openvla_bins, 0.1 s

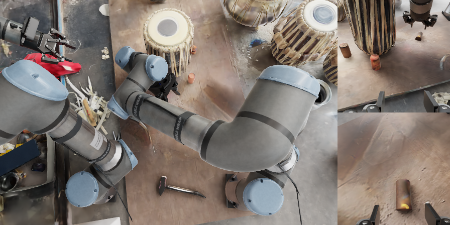R 26 -52 940, 57 44 69, -43 88 -21, 64. L -393 -238 874, 82 25 51, -13 96 -26, 56. Camera 989, -1 -26 -97

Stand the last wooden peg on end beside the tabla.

130 130 131 127 129 128 186 128 128 128 128 128 128 166
